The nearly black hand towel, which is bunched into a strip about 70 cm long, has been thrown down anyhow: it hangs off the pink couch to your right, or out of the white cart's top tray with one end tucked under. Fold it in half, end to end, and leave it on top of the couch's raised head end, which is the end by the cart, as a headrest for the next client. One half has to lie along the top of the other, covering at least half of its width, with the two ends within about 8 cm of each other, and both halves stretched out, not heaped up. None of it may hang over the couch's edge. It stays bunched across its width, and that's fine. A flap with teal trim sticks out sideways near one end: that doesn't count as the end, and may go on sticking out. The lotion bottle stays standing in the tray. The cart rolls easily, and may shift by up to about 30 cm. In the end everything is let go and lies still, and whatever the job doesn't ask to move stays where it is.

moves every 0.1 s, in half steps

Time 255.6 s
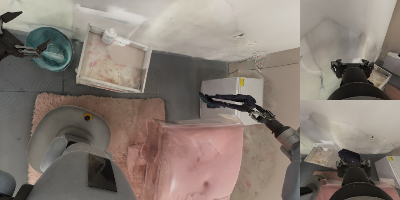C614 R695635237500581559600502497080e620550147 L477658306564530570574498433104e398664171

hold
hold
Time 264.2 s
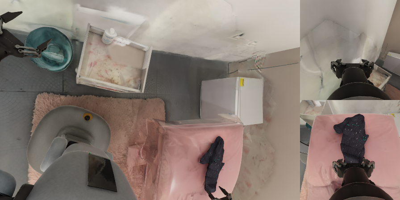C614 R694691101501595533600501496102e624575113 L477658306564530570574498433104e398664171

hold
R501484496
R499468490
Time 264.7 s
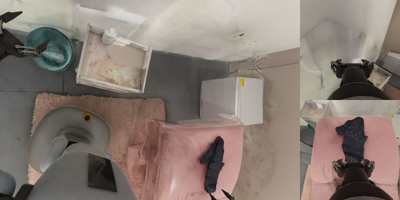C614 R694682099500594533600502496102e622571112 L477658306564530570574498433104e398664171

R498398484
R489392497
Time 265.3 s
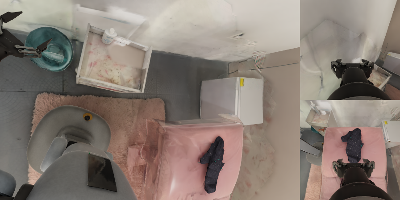C614 R690654101501595533600500496102e612554111 L477658306564530570574498433104e398664171

R488486510
R495496505
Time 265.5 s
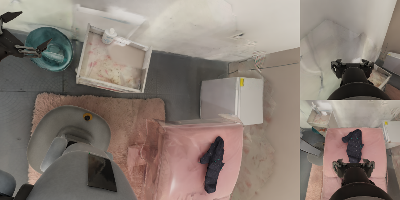C614 R690653101501594533600500496102e611553112 L477658306564530570574498433104e398664171

R497502503
hold
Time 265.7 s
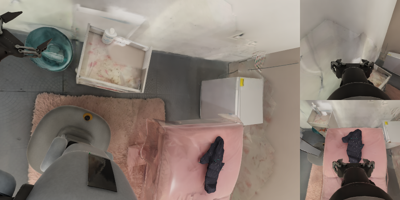C614 R690653101501594533600500496102e611553112 L477658306564530570574498433104e398664171

hold
hold
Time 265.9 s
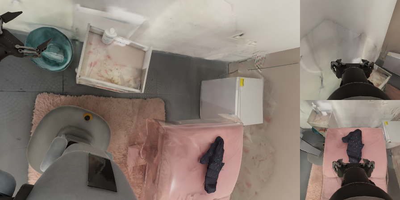C614 R690653101501594533600500496102e611553112 L477658306564530570574498433104e398664171

hold
hold
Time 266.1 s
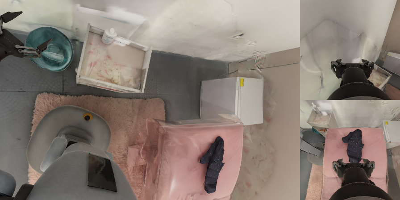C614 R690653102501594533600501496102e611553112 L477658306564530570574498433104e398664171

hold
hold
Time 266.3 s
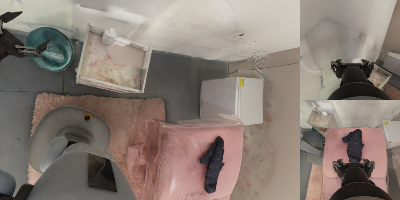C614 R690653102501594533600501496102e611553112 L477658306564530570574498433104e398664171

hold
hold
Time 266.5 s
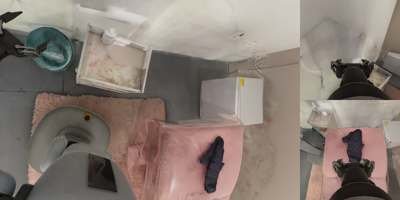C614 R690653102501594533600501496102e611553112 L477658306564530570574498433104e398664171

hold
hold
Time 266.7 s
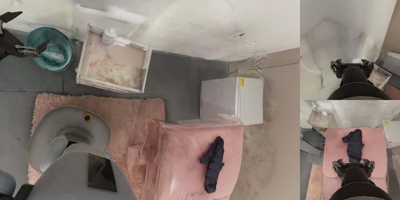C614 R690653102501594533600501496102e611553112 L477658306564530570574498433104e398664171

done
